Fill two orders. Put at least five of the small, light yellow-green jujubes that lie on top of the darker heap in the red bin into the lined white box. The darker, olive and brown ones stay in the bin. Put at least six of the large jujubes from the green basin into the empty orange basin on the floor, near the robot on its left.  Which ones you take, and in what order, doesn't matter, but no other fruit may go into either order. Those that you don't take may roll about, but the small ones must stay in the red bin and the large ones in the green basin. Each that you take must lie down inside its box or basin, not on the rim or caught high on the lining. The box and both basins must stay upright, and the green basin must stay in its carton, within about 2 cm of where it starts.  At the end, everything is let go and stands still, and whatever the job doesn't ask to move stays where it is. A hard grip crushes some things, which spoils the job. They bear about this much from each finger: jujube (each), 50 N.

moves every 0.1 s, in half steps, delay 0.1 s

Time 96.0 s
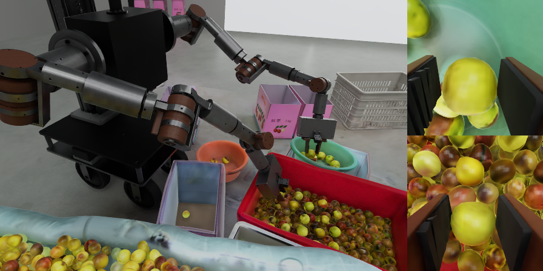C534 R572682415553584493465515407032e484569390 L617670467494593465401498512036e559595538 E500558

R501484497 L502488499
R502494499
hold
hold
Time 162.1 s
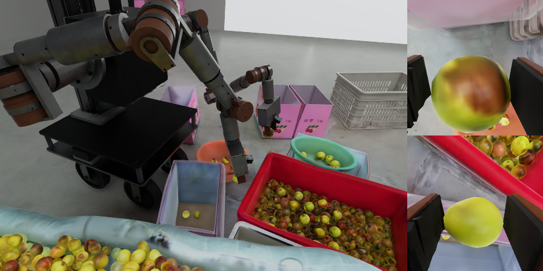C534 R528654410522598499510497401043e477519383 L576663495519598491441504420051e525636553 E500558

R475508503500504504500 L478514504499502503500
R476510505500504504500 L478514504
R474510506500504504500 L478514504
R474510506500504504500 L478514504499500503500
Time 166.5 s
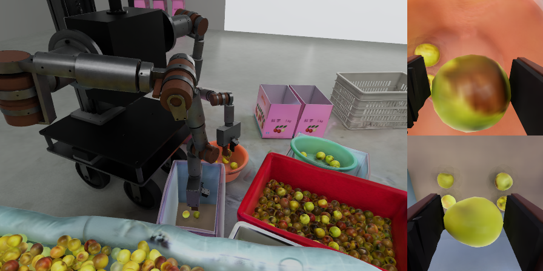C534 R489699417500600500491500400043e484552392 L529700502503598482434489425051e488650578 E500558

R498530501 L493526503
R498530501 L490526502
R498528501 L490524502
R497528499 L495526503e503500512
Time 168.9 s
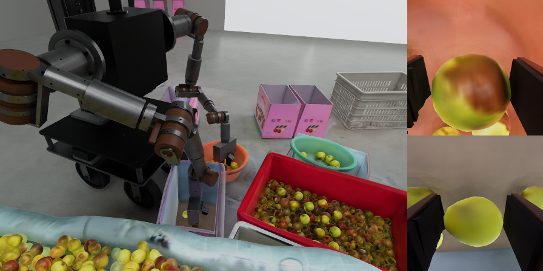C534 R489725418500600500491500400043e481580389 L526725503503598483434489425051e485650583 E500558

R498506501 L500506500
R498506501 L500506500
R500506500 L500506500
R500506500 L498506501
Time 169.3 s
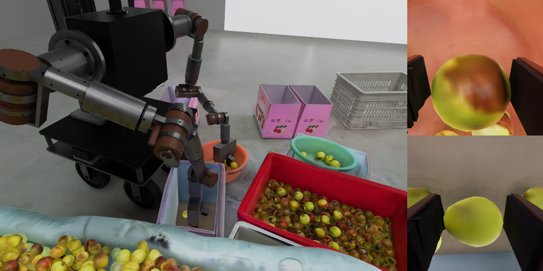C534 R489727418500600500491500400043e481582389 L526726503503598483434489425051e485650583 E500558

R500506500 L500506500
R500506500 L500506500
R498506501 L498506501
R498506501 L501506502
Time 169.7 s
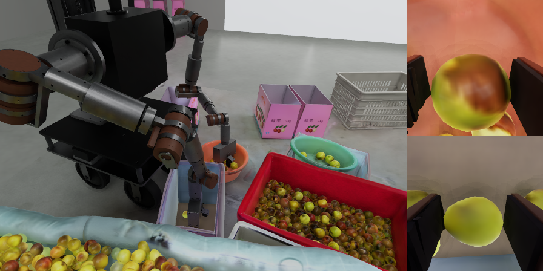C534 R489728418500600500491500400043e481583389 L526727503503598483434489425051e486650583 E500558

R500506500e499510489 L500506500
R500506500e498510487 L500506500
R498506501 L500504500
R500502500501500502514 L500502500500500500514
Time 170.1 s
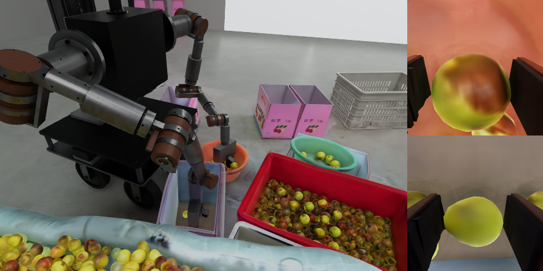C534 R489729418500600500492500400043e480585387 L526728503503598483434489425051e486650583 E500558

R500500500501500502514 L500500500500500500514
L500500500
L500502500
hold
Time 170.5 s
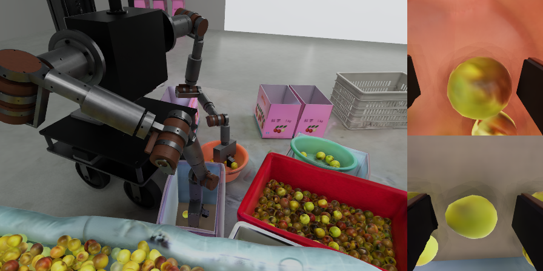C534 R489729417500600500492500400057e480585386 L526729503503598483434489425064e486650583 E500558

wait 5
R500496500 L500488500
R500490500 L500476500
R500488500 L500472500
R503486501 L500474500
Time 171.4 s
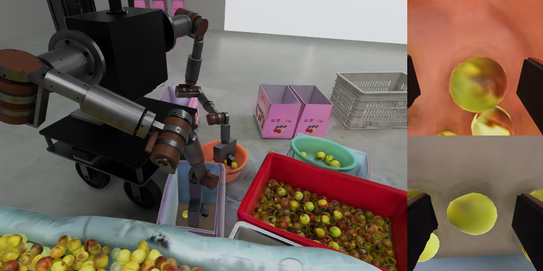C534 R489728418499600500492500400057e480584386 L526725503503598483435489425064e486650583 E500558

R500486500 L499474498
R500486500 L499474498
R502488499 L502474499
R502488499 L504474498
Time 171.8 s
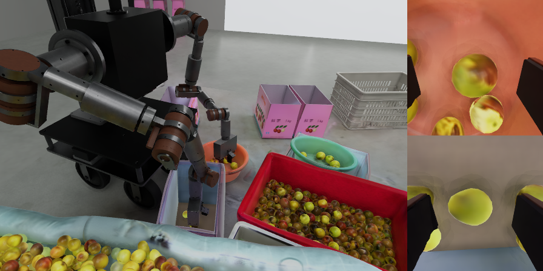C534 R489725417499600500491500400057e481581386 L526720503503598483435489425064e486650583 E500558

R502486499 L505474497
R502486499 L505472497
R502486499 L504472498
R502488499 L504476498
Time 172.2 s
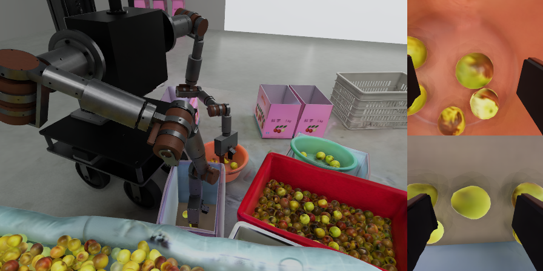C534 R489722417499600500491500400057e482578386 L527714503503598483435489425064e486650582 E500558

R502488499 L510478498
R500486500 L516478497
R501486502e503492488 L518478496
R503488501e503492488 L518478496498500501500
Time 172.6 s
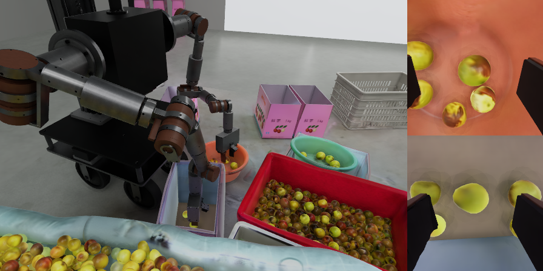C534 R489719417499600500491500400057e483575386 L529709502503598483435489425064e488650581 E500558

R501488502 L518478496
R499488498 L518480496
R502488499 L518482496501498502500
R500488500 L521480497
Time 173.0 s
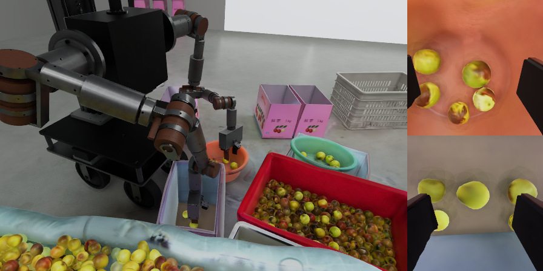C534 R489716418499600500492500400057e483573385 L533704502502598482435488425064e492650579 E500558

R500486500 L522480496
R502486499 L521482497
R502486499 L520480495
R502488499 L520482495
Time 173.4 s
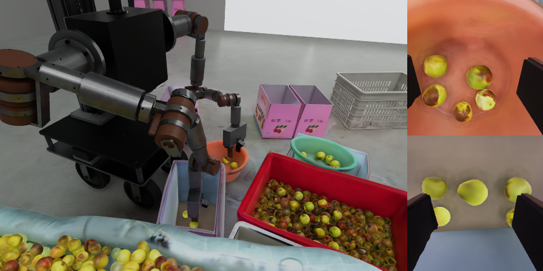C534 R489713418499600500492500400057e484570385 L537700501502598483435488425064e496649576 E500558

R502488499e502494486 L521482497
R500488500e502492486 L521480497
R500488500 L522480496498498501500
R500486500 L522482496
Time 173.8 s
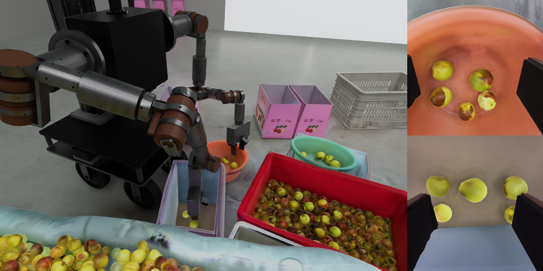C534 R489711418500600500492500400057e484568384 L541696501502598483436488424064e499649574 E500558

R502486499 L521482497e509498482
R502488499 L518482496e508498480
R502488499 L520480495
R500486500 L522480496
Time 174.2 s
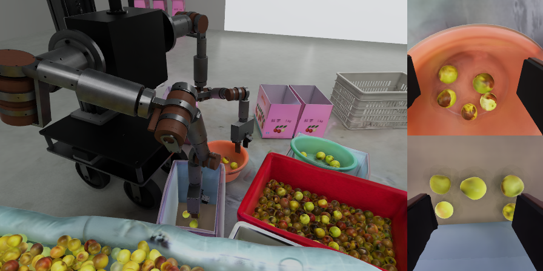C534 R489708418500600500492500400057e484565383 L546692500502598482436487424064e502648571 E500558

R500486500 L520482495
R502486499 L520480495
R502488499e500494487 L521480497499500503500
R502488499e500494487 L521482497
